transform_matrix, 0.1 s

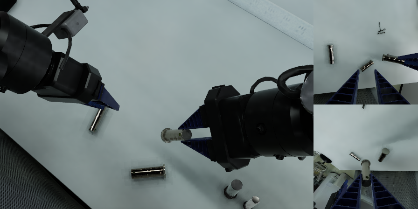R 376 -109 139, -14 58 -80, -56 -72 -42, 20. L 330 23 152, 40 -42 -81, 26 -80 54, 34. Camera 177 -207 717, 33 27 -91, 63 -78 0
right matrix: 0.819 -0.555 -0.143 0.376 -0.387 -0.720 0.577 -0.109 -0.423 -0.417 -0.804 0.139; gripper: 0.020
left matrix: 0.879 0.259 0.402 0.330 0.428 -0.799 -0.422 0.023 0.212 0.542 -0.813 0.152; gripper: 0.034

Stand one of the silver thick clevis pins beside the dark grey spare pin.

right matrix: 0.755 -0.649 -0.095 0.375 -0.522 -0.682 0.512 -0.122 -0.397 -0.337 -0.853 0.132; gripper: 0.008
left matrix: 0.881 0.281 0.380 0.330 0.421 -0.833 -0.359 0.040 0.216 0.476 -0.853 0.133; gripper: 0.033
